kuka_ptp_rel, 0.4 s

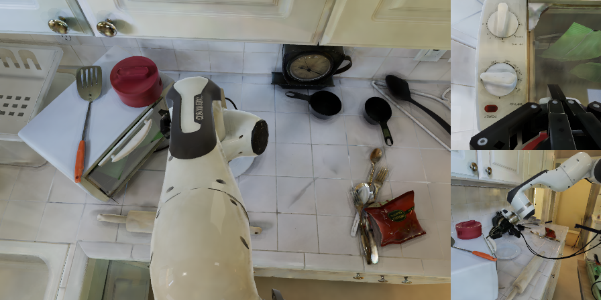R joints 15 19 -11 -113 92 141 -118, 706 150 163, 54 64 -55, -77 64 0, 0. Camera 261 16 887, 41 -3 -91, -8 -100 -1

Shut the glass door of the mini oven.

PTP_REL {A1 1.54, A2 -7.17, A3 -1.34, A4 -5.12, A5 -5.55, A6 3.17, A7 6.14}
GRIP(40.7)
